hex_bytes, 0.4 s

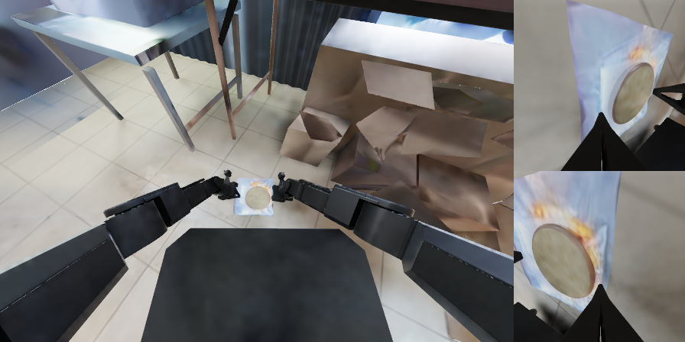R 82 737 260, -42 91 -1, 91 42 1, 0. L -96 733 276, 57 82 0, 82 -57 1, 0. Base. Camera 30, 0 87 50, 100 0 0

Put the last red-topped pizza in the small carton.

80181C84E7FF7FC80CFFF7F080483A8007FA7FCFFF800800800
